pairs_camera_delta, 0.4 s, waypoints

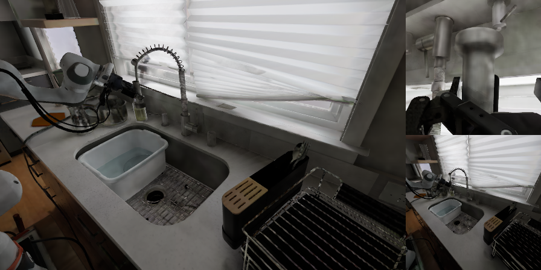R -298 -197 1008, 79 33 52, -33 -48 81, 84. Camera 560, -2 -85 -52

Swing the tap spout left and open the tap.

position x=-4 y=-26 z=+24 rotation rx=+0.5 ry=+0.6 rz=+0.1
